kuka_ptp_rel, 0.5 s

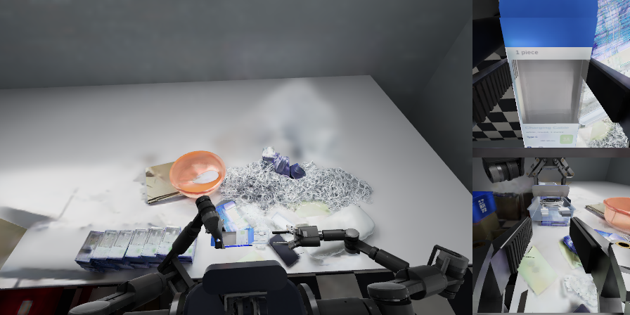R joints -67 29 33 -101 152 46 -111, 370 -177 213, 9 98 -17, 100 -9 1, 43. L joints -118 -111 140 -107 -21 131 -154, 388 60 183, -1 -18 -98, 100 -7 0, 69. Camera -88 20 1280, 67 -3 -74, -6 -100 -1

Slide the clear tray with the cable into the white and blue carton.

R: PTP_REL {A1 0.06, A2 2.97, A3 1.03, A4 -0.86, A5 -4.35, A6 -2.38, A7 4.23}
R: GRIP(36.8)
L: GRIP(62.8)
